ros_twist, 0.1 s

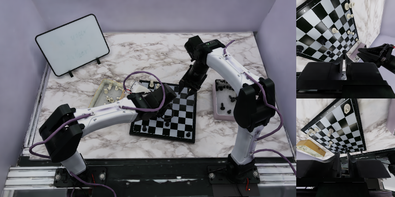R 313 -122 125, -1 15 -99, -58 -81 -12, 29. L 258 -36 123, 61 -20 -77, 60 -51 61, 8. Camera -169 45 953, 48 -1 -88, -2 -100 1

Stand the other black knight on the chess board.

right_twist: {linear: {x: 0.032, y: -0.117, z: -0.030}, angular: {x: -0.38, y: -0.24, z: -0.28}}
right_gripper: {position: 0.028}
left_twist: {linear: {x: 0.006, y: -0.050, z: -0.019}, angular: {x: 0.14, y: 0.54, z: 0.00}}
left_gripper: {position: 0.000}
